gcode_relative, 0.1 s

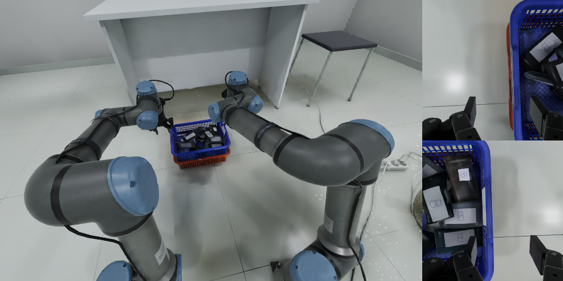R 691 -129 253, 23 3 -97, 14 -99 0, 59. L 643 244 252, 23 3 -97, 13 -99 0, 60. Camera -80 -12 894, 70 0 -71, -4 -100 -3

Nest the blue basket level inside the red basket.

T1 G91 G1 X-15.1 Y-12.0 Z16.1 A0.0 B-1.9 C-0.4 S68.1
T2 G91 G1 X-13.9 Y12.3 Z15.8 A0.1 B-1.8 C-0.6 S67.6
